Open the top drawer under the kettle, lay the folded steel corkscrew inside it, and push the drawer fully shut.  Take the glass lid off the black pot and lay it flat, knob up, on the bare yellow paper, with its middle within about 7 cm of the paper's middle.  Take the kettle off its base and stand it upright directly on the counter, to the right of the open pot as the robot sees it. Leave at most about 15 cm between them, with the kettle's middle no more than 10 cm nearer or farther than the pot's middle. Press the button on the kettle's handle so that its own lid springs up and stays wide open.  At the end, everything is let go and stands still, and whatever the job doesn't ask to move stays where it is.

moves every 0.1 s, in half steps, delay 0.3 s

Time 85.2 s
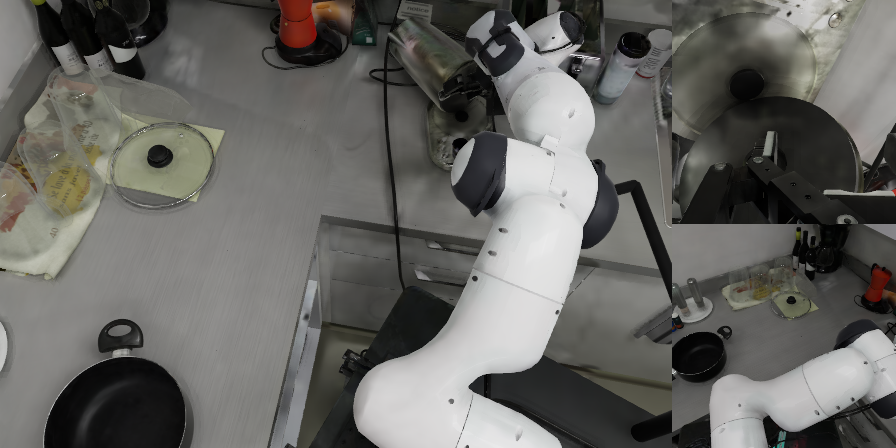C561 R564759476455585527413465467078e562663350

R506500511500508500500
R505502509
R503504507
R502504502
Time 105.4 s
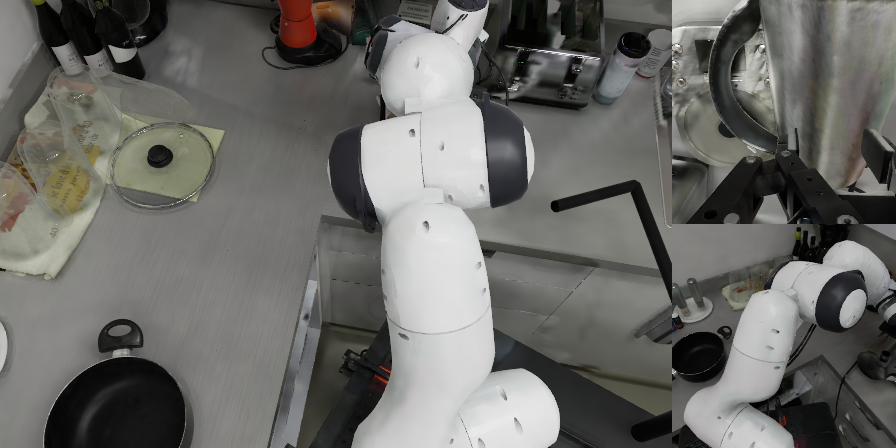C561 R549743455497598518400497497050e523631339

R586544523487492516500
R561568537484494516500
R541586550482494514500
R528598559482494512500
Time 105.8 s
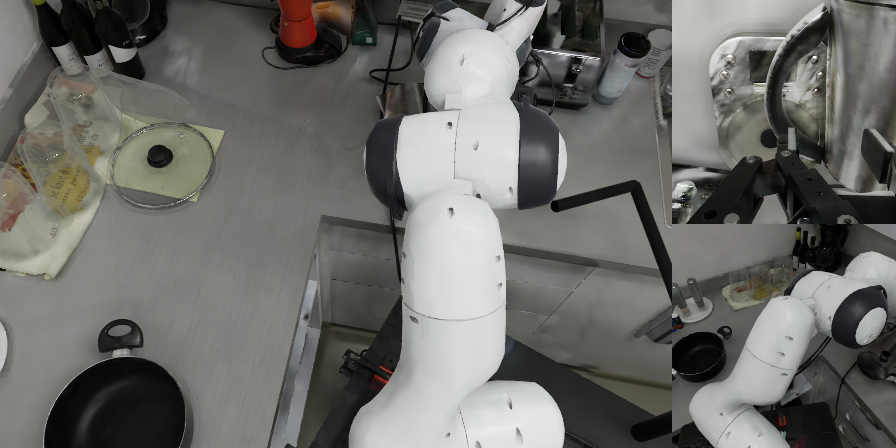C561 R567744454490599513401491495050e533635343

R523602562482494510500
R517578549487496508500
R513550536493500507500
R506524525495502505500
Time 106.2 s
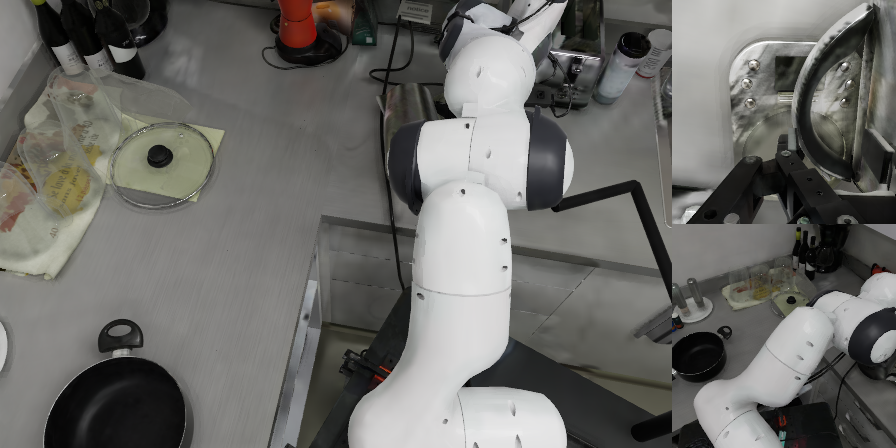C561 R574753458486599504401486494050e540648350

R502506516
R501500510
R501500506
R504504503
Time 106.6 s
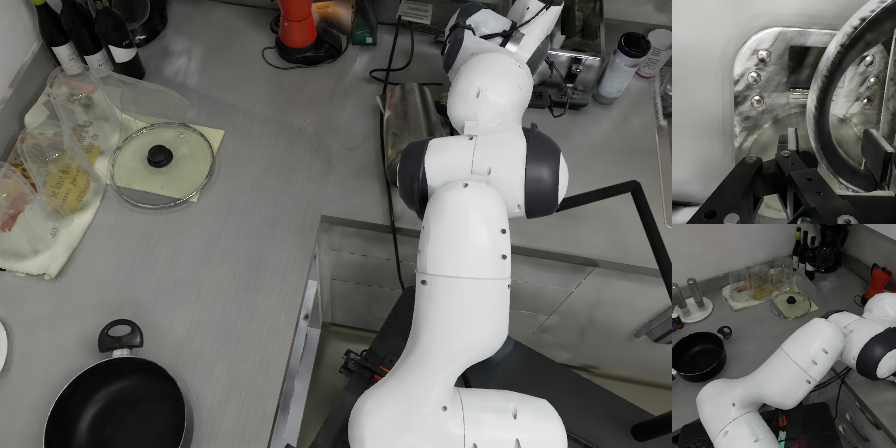C561 R576761462484599500402485492050e544661355

R504506503
R502506500
hold
hold
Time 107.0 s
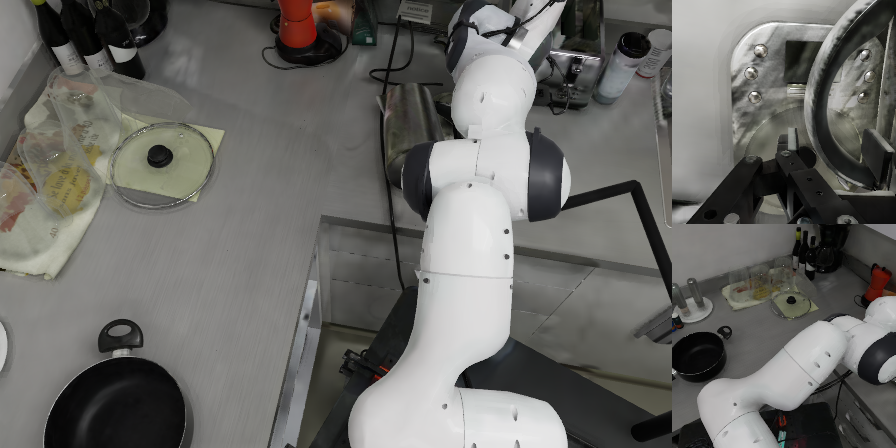C561 R576760463482598499402482494050e546663355

hold
hold
hold
hold
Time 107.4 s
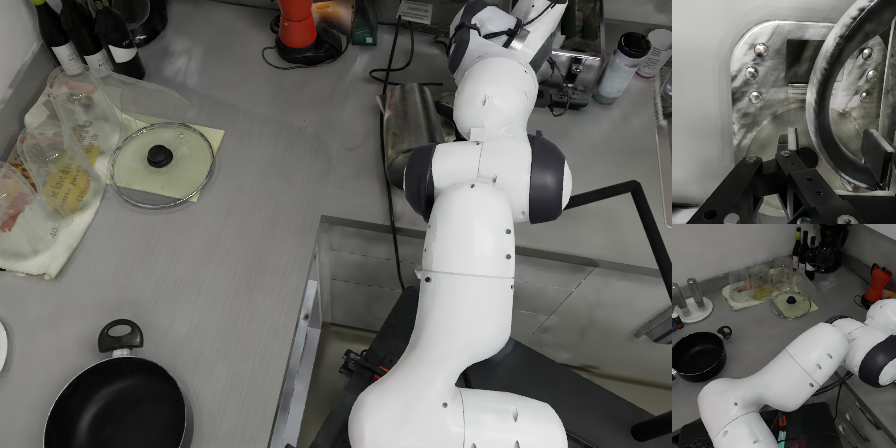C561 R576761463482598499402482494050e547665355

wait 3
R497502495500498500500e498494500
R491514493498494500500e506500499
R486530488496488501500e516508498
R478542487495482503500e531518498
R481544493499478506500e545526496
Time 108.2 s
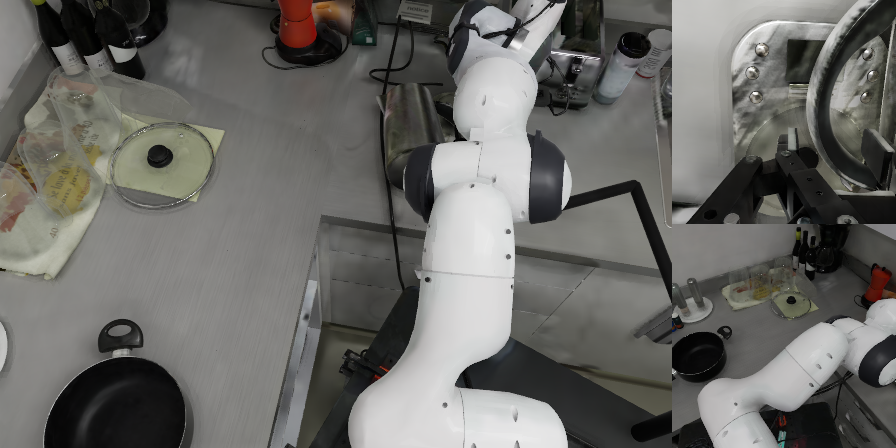C561 R576761463482598499402482493050e547665355

R485538504503476508500e553534494
R495522521509476507500e560538493
R505504535515478506500e560540491
R515486547519480507500e558540490
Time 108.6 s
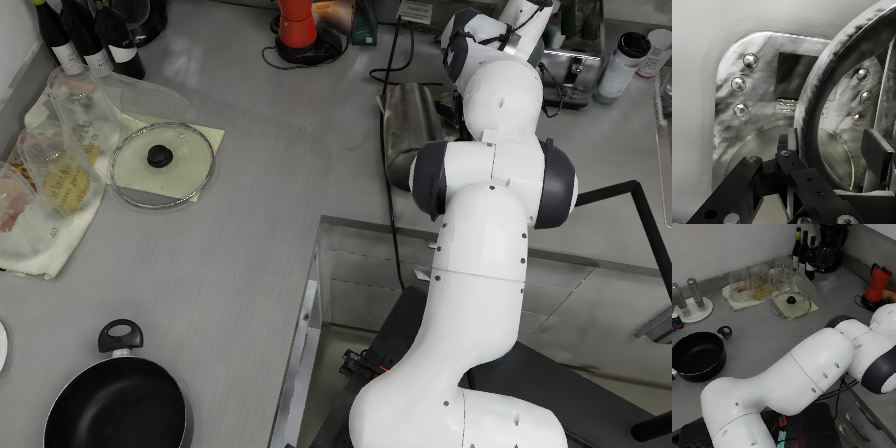C561 R572766460483598493403482484050e550666355

R523476550521486505500e550536489
R525474548521490505500e540532492
R519484539516494504500e527528494
R508498529512496504500e512526500
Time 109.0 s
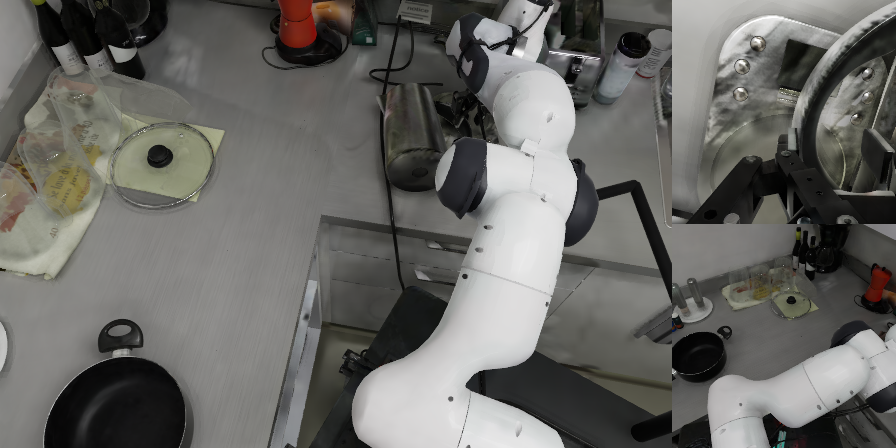C561 R572765463482598495406481472050e558668353

R497508520508496503500
R490514515506496503500
R488514512504496503500
R490512513504496503500
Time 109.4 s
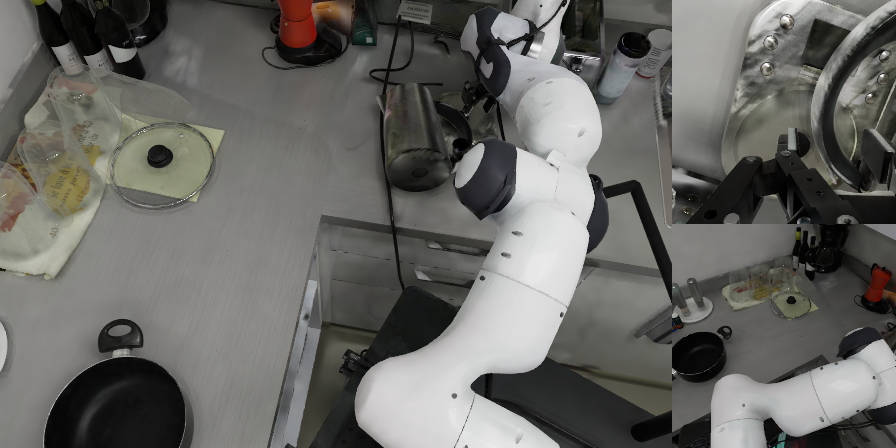C561 R577761467481598501407482468050e563670351

R492510511
R495510509
R497506508
R497502508
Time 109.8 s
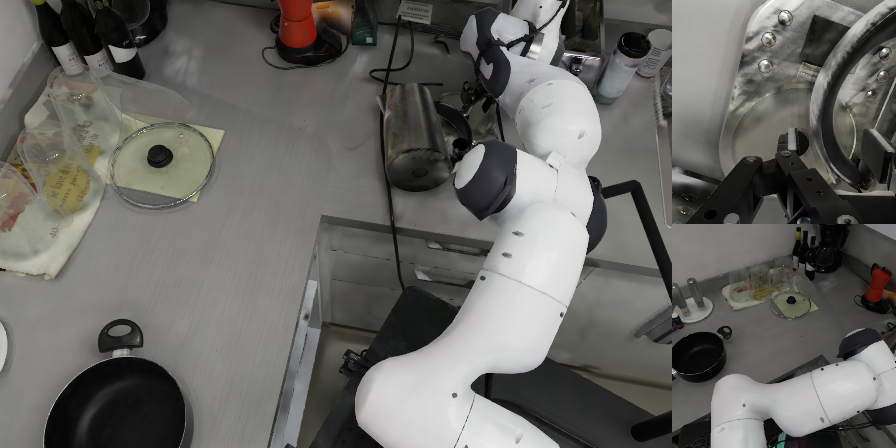C561 R576762467480598501407482468050e563671352

R497500506
hold
hold
hold
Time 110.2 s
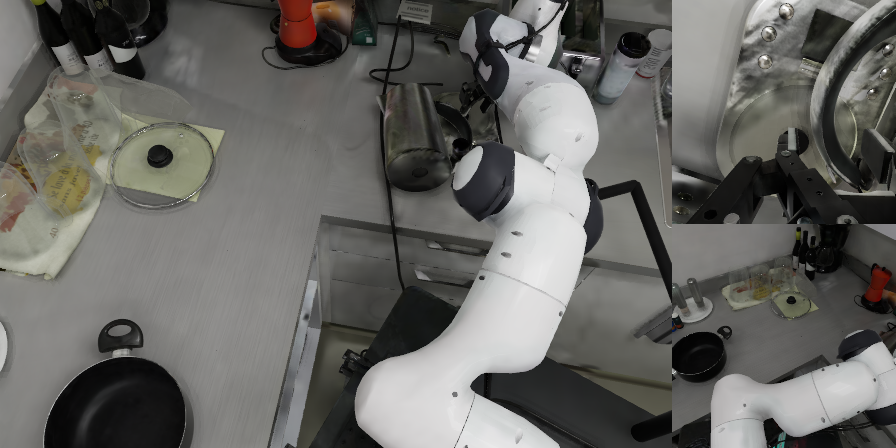C561 R575763468480598502408481467050e563673352

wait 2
R496520497
R492538497
R488556496
R484564496
R488558496
